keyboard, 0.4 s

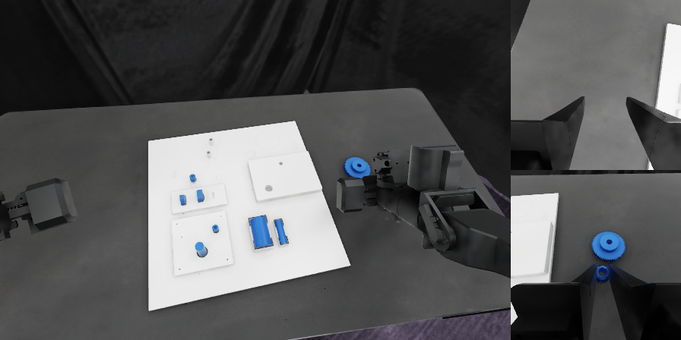R 257 481 275, -8 71 70, 99 1 10, 12. L -340 400 149, -16 90 40, 93 0 38, 50. Camera 537, 3 85 53, 100 -4 0

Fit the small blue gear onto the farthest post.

R> a3 r1 w3 x6
